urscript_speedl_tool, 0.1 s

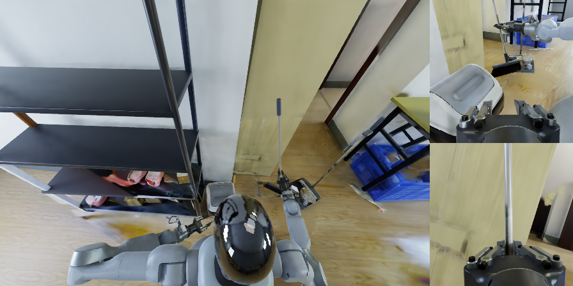R 495 1097 665, -1 -1 100, 96 -28 1, 12. L -35 1127 309, 77 41 49, 53 0 -85, 38. Camera 1491, -1 76 65, 100 1 0

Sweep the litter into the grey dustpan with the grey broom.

speedl(in_tool([0.034, -0.085, 0.037, 0.34, 0.05, 0.06]), a=5) # right
rq_move(255) # right
speedl(in_tool([0.000, 0.000, 0.000, 0.00, 0.00, 0.00]), a=5) # left
rq_move(153) # left
